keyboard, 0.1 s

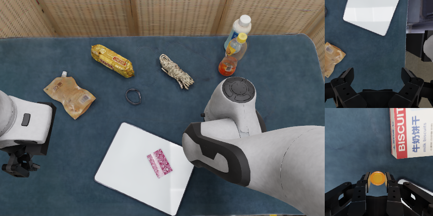R 167 794 220, 0 100 0, 5 0 -100, 27. L -273 559 117, -2 100 -3, -3 -3 -100, 85. Camera 872, 1 93 36, 100 -1 0

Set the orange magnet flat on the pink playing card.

R> a11 s8 q2 x27
